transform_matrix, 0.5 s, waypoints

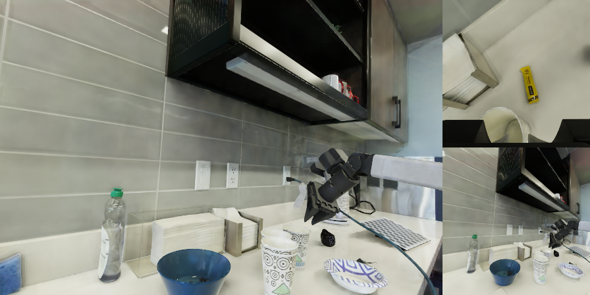R 570 -76 143, 74 -12 -66, -42 -85 -31, 25. Camera 166 585 311, 81 -58 7, -58 -81 6
matrix: 0.519 -0.420 0.744 0.570 -0.510 -0.851 -0.125 -0.076 0.686 -0.315 -0.656 0.143; gripper: 0.025

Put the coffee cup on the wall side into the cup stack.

matrix: 0.541 -0.420 0.729 0.578 -0.511 -0.852 -0.113 -0.076 0.669 -0.311 -0.675 0.113; gripper: 0.026
